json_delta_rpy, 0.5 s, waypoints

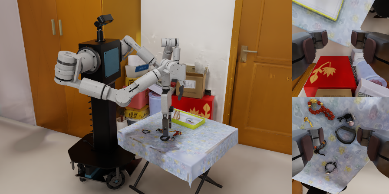R 531 -124 54, 5 3 -100, 7 -100 -3, 96. L 457 340 111, 0 0 -100, -100 2 0, 71. Camera 946 -1676 873, -32 88 -34, 94 34 0

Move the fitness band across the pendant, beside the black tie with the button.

{"right": {"position": {"x": -10.5, "y": -13.3, "z": -11.0}, "rotation": {"roll": -1.3, "pitch": 2.2, "yaw": -17.6}}, "left": {"position": {"x": 2.2, "y": -2.2, "z": 1.2}, "rotation": {"roll": -0.1, "pitch": -0.2, "yaw": -0.1}, "grip": 0.69}}
